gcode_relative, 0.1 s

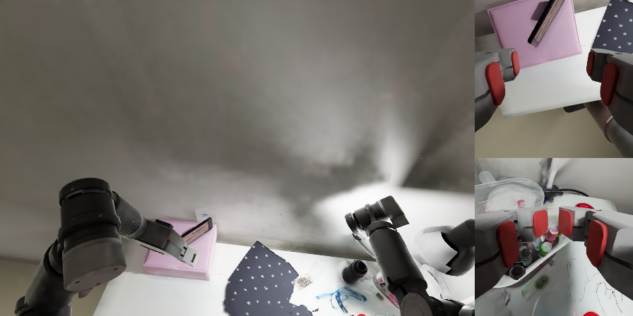R 254 -602 76, -26 -68 -68, -96 17 21, 17. L 339 170 238, 20 -7 -98, -37 -93 -1, 106. Base. Camera 77 -1 905, 69 -2 -72, -1 -100 1

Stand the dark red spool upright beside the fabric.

T1 G91 G1 X0.4 Y0.1 Z5.5 A0.0 B0.0 C0.0 S16.2
T2 G91 G1 X0.0 Y0.0 Z0.0 A0.0 B0.0 C0.0 S103.8
